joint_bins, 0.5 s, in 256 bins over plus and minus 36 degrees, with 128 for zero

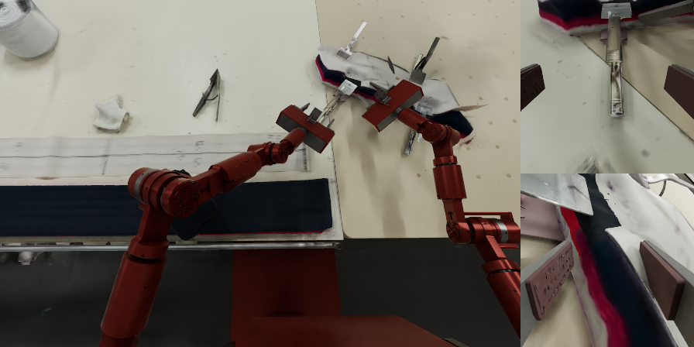R joints 154 -82 -101 -32 41 38 -67, 777 -259 41, 84 28 -47, 52 -67 52, 50. L joints -13 106 60 -58 -11 11 -138, 650 -62 77, 70 -50 -51, -60 -80 -4, 94. Camera 234 136 716, 30 0 -95, 1 -100 0

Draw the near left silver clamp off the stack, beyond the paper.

128 128 128 128 128 128 128 136 125 136 142 133 134 118 111 254
